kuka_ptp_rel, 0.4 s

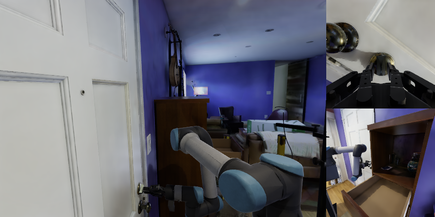R joints -224 -4 107 -282 -31 -126, 73 579 -80, -26 97 0, -57 -16 81, 28. Camera -618 133 478, 90 43 -12, 43 -90 -3

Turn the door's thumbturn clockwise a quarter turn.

PTP_REL {A1 0.01, A2 -0.39, A3 0.43, A4 0.93, A5 0.14, A6 22.10}
GRIP(27.5)
